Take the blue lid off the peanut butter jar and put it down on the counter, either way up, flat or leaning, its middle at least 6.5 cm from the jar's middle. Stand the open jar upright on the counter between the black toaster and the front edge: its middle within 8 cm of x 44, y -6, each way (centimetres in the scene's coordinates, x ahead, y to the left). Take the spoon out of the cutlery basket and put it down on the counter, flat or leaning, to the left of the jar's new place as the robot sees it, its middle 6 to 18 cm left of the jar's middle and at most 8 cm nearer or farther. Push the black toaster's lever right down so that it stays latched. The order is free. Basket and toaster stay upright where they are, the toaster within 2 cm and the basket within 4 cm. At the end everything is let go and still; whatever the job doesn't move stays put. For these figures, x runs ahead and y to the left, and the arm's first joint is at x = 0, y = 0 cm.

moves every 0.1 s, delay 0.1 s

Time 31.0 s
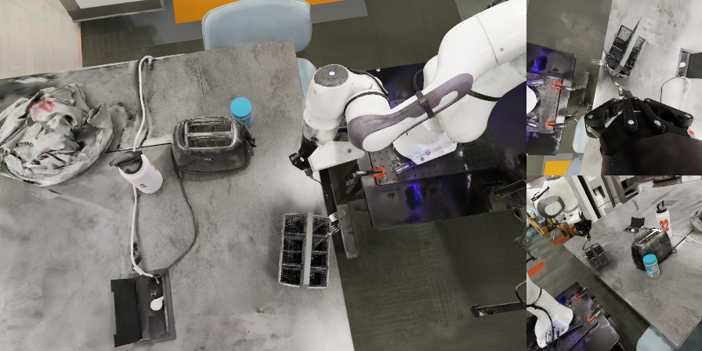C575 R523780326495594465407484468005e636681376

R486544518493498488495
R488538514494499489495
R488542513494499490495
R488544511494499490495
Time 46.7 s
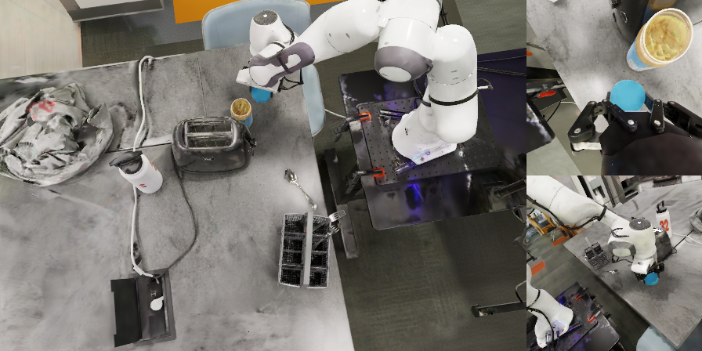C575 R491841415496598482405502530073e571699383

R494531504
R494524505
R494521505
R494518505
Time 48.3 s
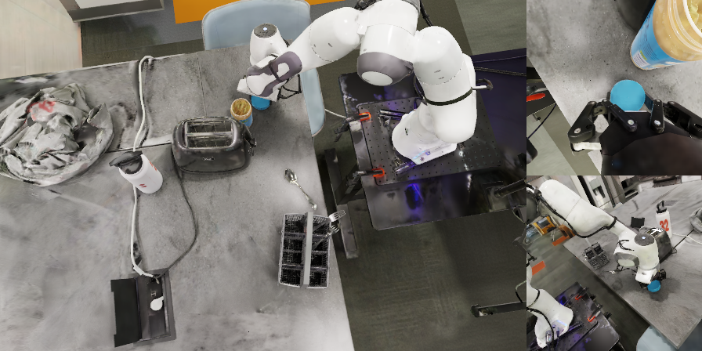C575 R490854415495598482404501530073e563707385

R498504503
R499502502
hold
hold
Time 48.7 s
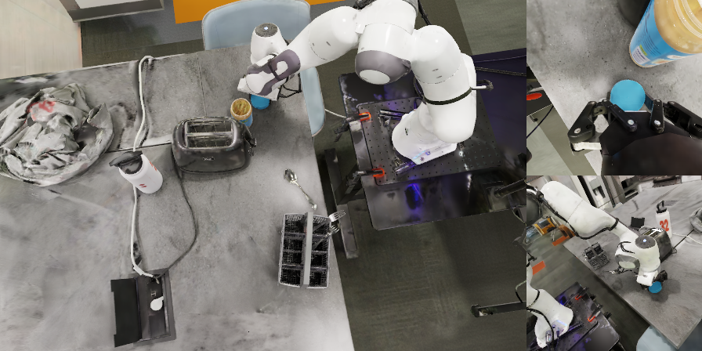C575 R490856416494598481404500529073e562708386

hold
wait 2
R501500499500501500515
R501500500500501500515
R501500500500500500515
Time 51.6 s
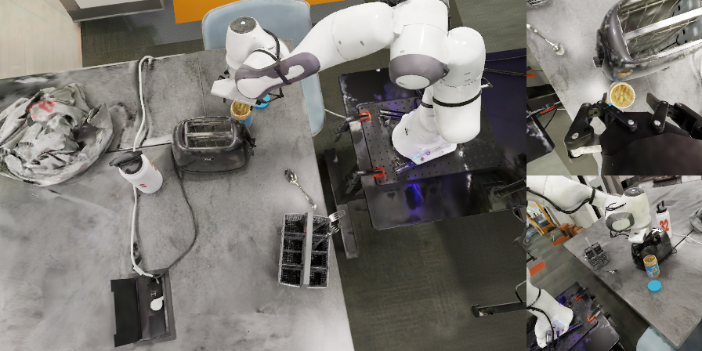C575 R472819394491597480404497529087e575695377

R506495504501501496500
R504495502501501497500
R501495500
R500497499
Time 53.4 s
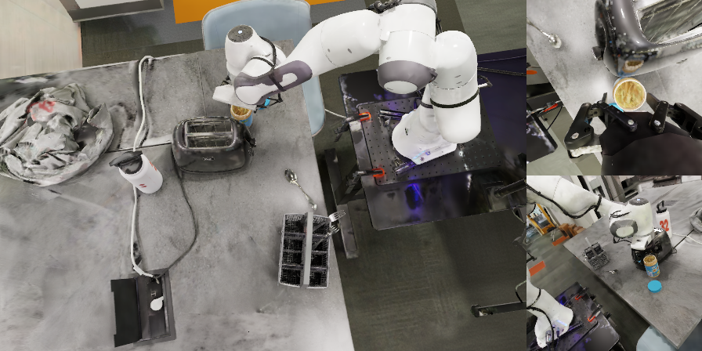C575 R475829396497598482405503530087e570699376

R494518499499499503500
R495518499498499503500
R494517499498500503500
R493517500498500504500
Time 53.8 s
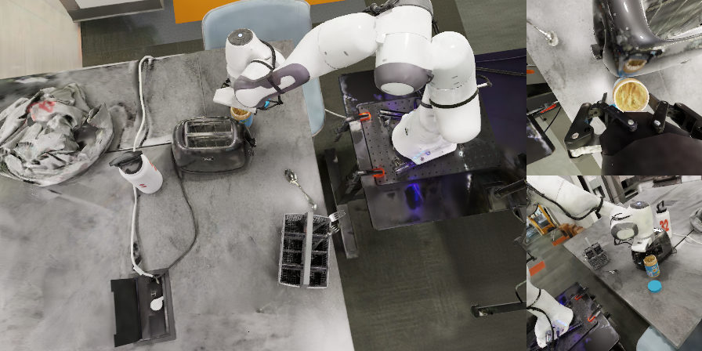C575 R475833395497598482405503530087e568700376

R493514500498500504500
R493511500498499504500
R494509500498499504500
R494507500499499504500
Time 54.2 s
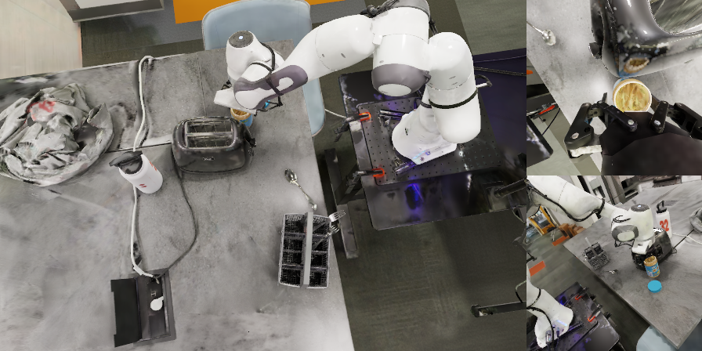C575 R475835395497598482405502530087e567701376

R494507500499500503500
R494507500498500503500
R496506500
R497505501
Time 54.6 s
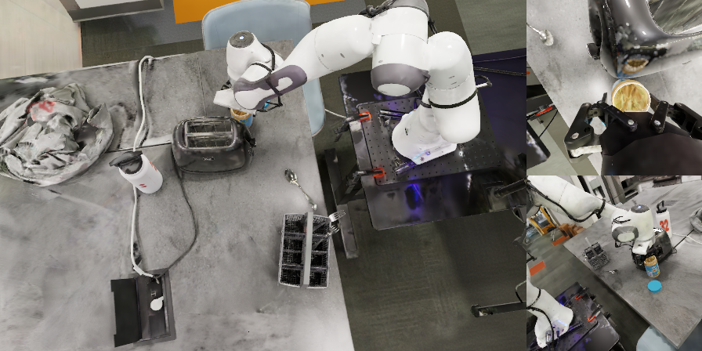C575 R474836395495598481405501530087e567701376

R498502501
hold
R499499499
R499499499
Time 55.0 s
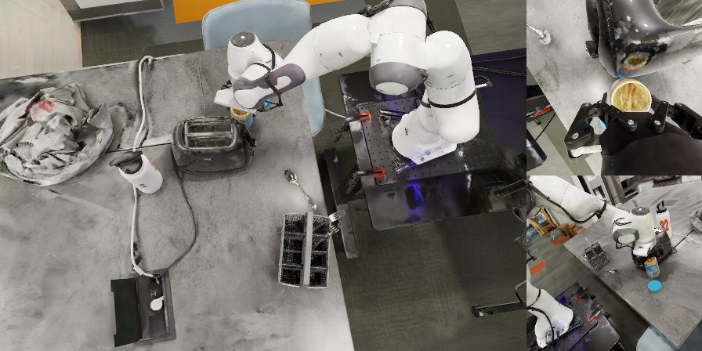C575 R473837395494598480405500530087e566702377

hold
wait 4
R500500500500500500460
R500500500500500500460
R500500500500500500460
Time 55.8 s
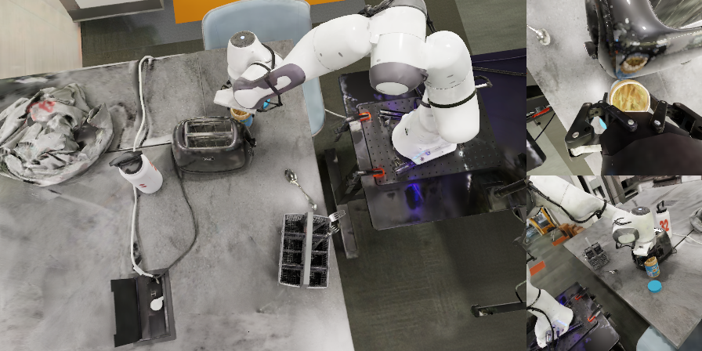C575 R473837395494598480405500530080e566702377

R500500500501500500460
R500500500501500500460
R500500500501500500460
hold
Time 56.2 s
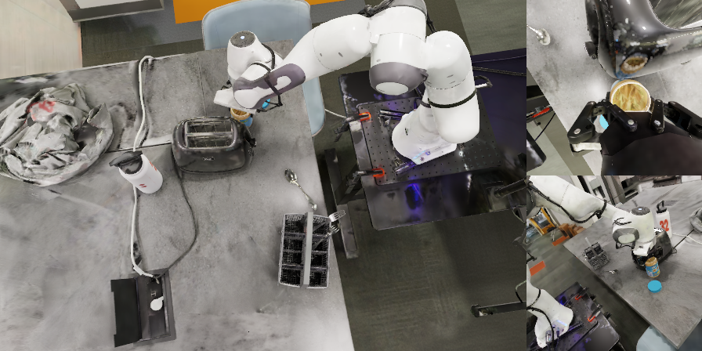C575 R473837395494598480405500530075e566702377

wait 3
R504487508
R509475515
R522462516500498500490
R535449513500496500490
R547450499499494499490
R555456486498494499490
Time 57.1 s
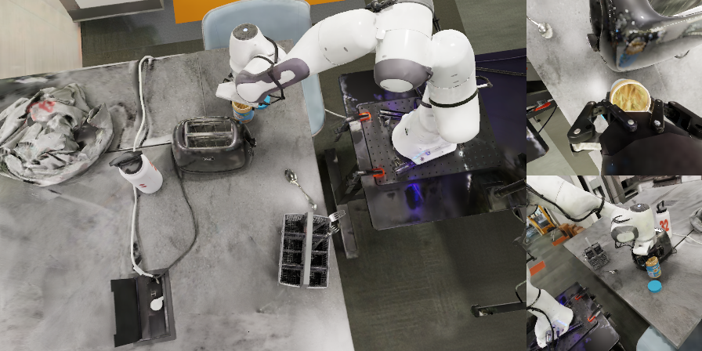C575 R475833400493598482404499529075e569700378

R559464476498494499490
R549473478498495499490
R547481475499495500490
R544486474499496501490
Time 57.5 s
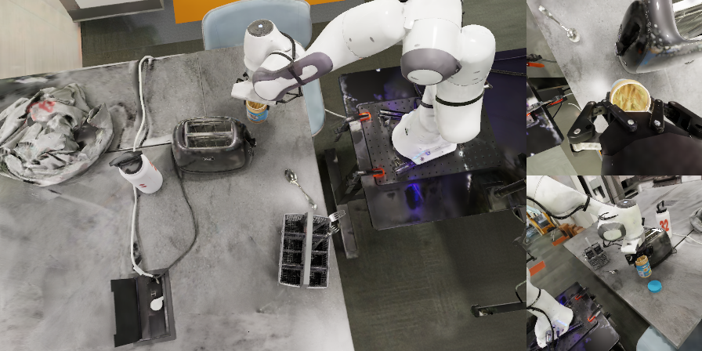C575 R488824395496598481403500524075e582691377

R545489472500496501490
R538489477500497501490
R536491475500497502490
R535492472
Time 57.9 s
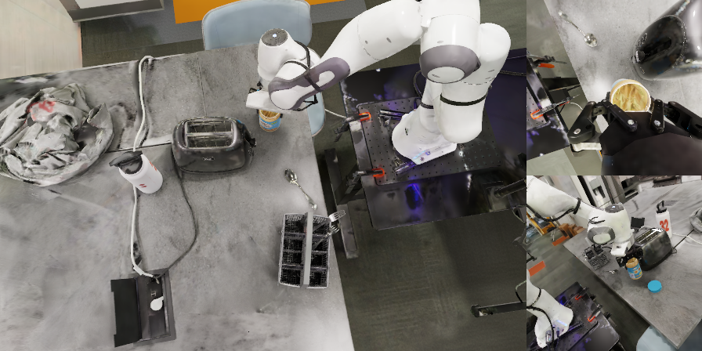C575 R499825388497598480402501520075e589687376

R537495468500498502490
R531494472
R530496471
R529498470499499502490
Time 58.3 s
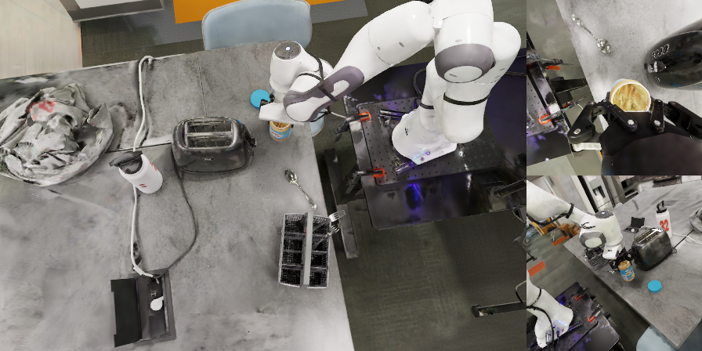C575 R507827381498598481402501518075e594685375

R530500467
R525498472
R522499474499500502490
R518499477
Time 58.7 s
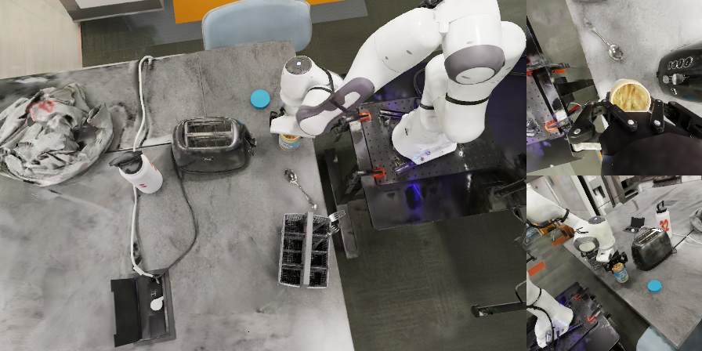C575 R516831372499598481401502515075e597684374

R515499479
R513498481498500502490
R508495487
R504496492498501502490
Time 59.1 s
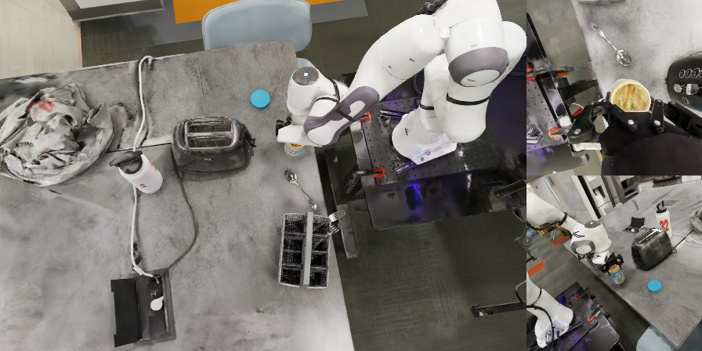C575 R520834366499598481401502514075e597684372

R501498495498501503490
R500500497499501503490
R500502497
R499504497
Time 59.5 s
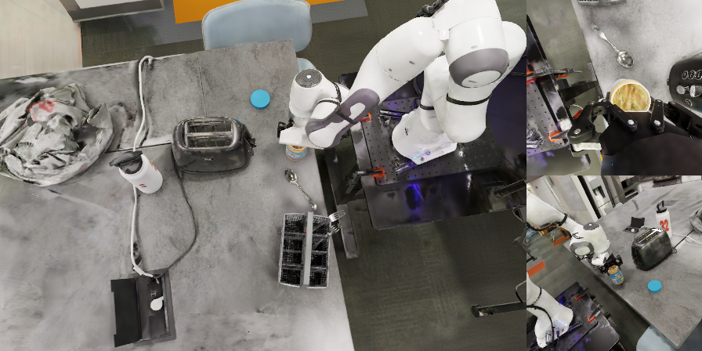C575 R521835365498598481401501515075e597684372

R499504497
R498504497
R498501497
R499501497
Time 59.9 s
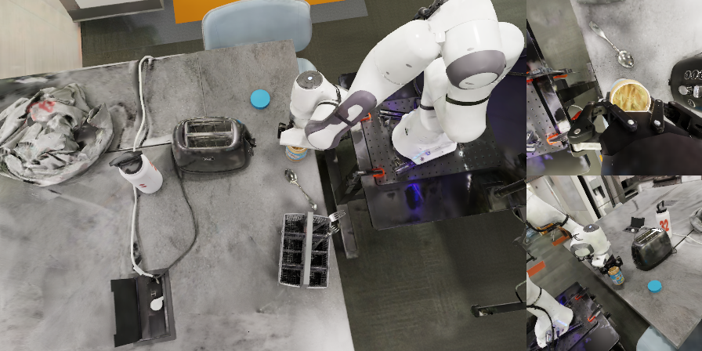C575 R521837365497598481401500515075e596684371

R499501498
R499501498
R499501498
R500501498
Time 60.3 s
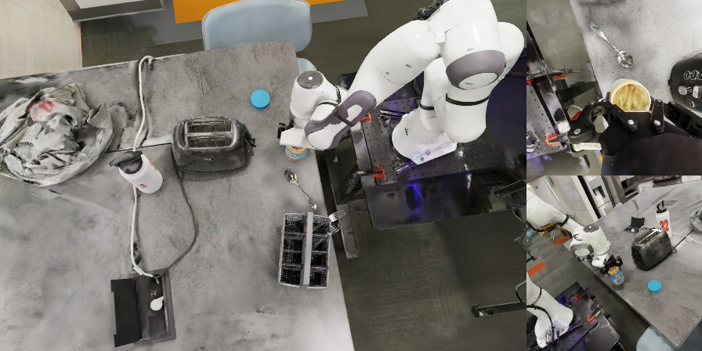C575 R521837365497598481401500515075e596684371

hold
hold
hold
hold
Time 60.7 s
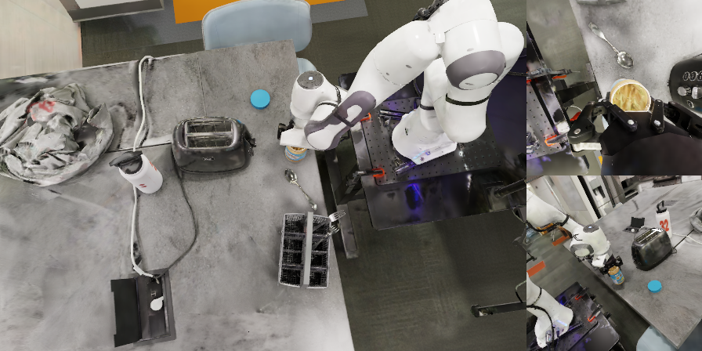C575 R521837364496598481401499515075e596684371

R500501500499499499514
R501501500499499499513
R501501500500500499513
R500501500500500499507
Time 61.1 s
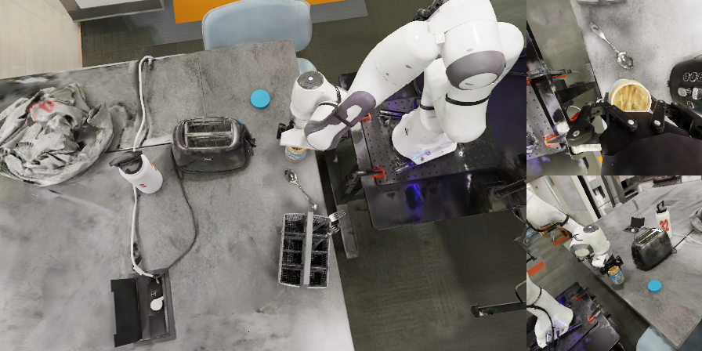C575 R521837364496598480401499514084e595684371

R499499502
R498498502
R499498502
R500498502
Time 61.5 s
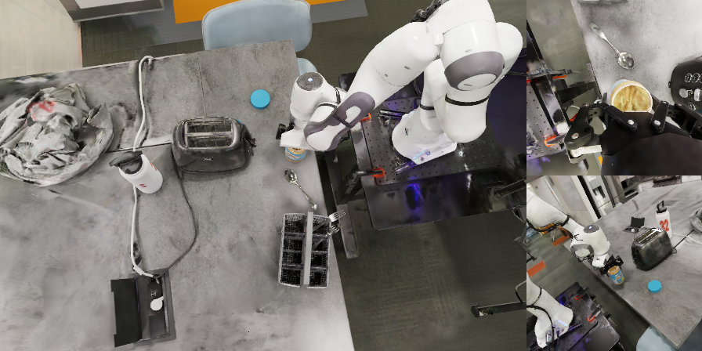C575 R521838364497598480401499514088e595685371

R501498502
R501499501
hold
R501477500
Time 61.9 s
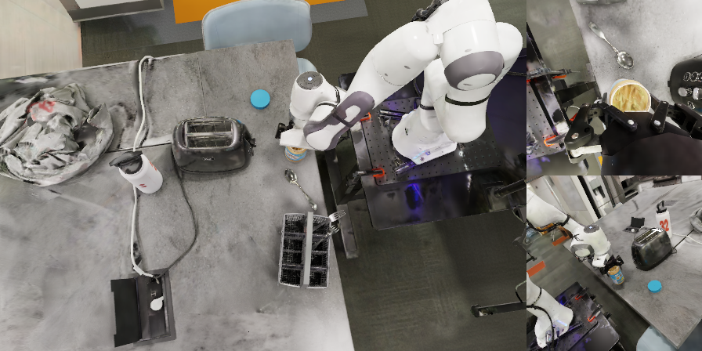C575 R521837364496598480401499515088e595685371

R501455500
R501435500
R502422499
R505417498498501502500
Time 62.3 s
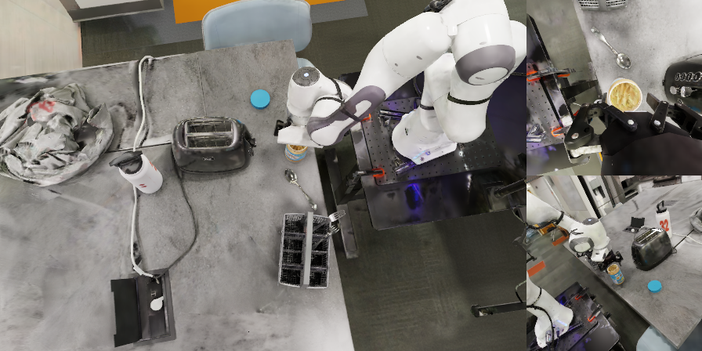C575 R520831365499598482401501513088e600683373

R507418498
R507442498
R507467498
R506488498
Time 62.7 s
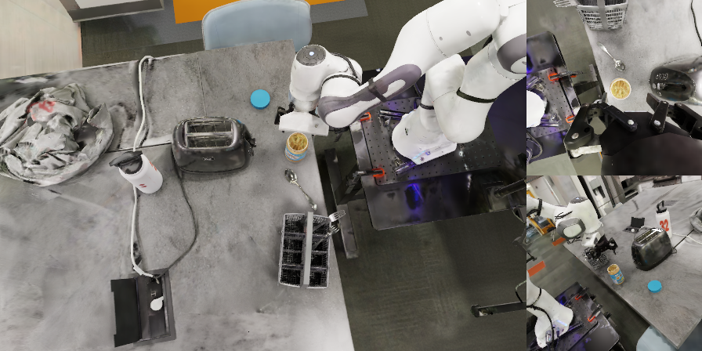C575 R519806365497598480401500514088e621680377

R505500497
R505504497
R504503497
R503502497
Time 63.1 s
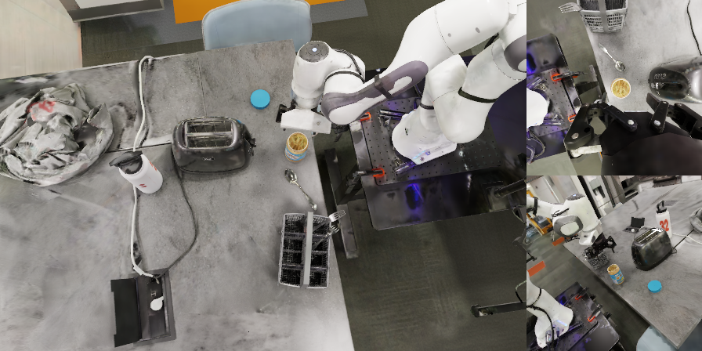C575 R520804365497598480401500514088e624680378

R501501498
hold
hold
hold
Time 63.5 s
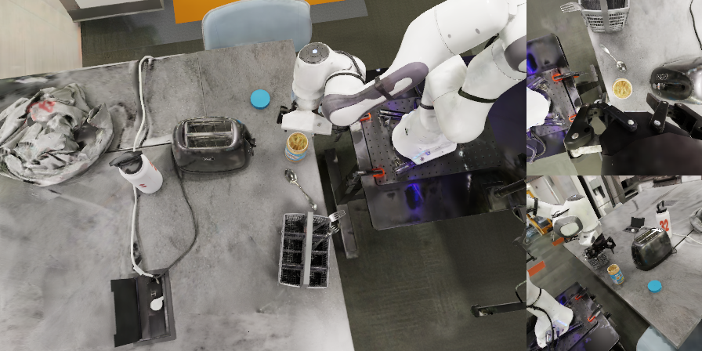C575 R521805364497598480401500514088e624680378

hold
hold
hold
hold
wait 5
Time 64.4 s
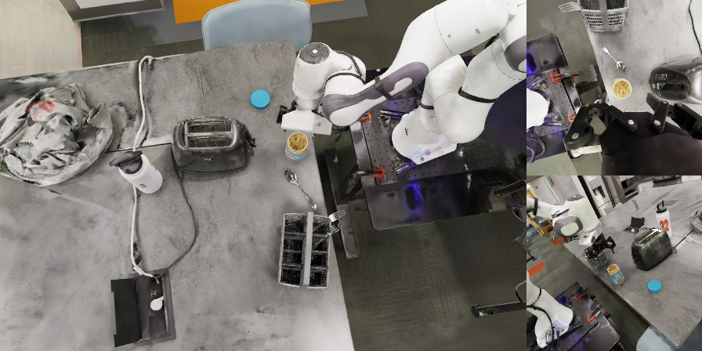C575 R521805365497598480401500514088e624680378

hold
hold
hold
hold
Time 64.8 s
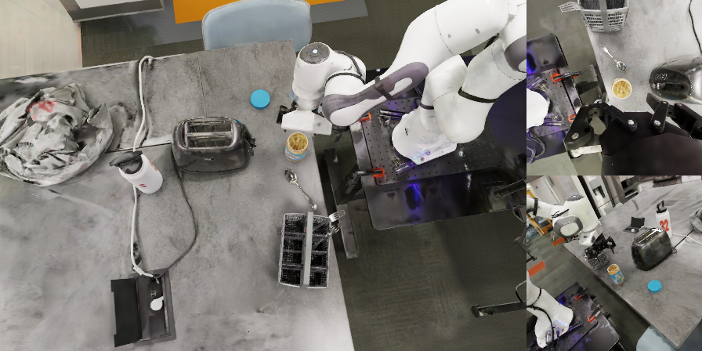C575 R521805365497598480401500514088e624680378

done
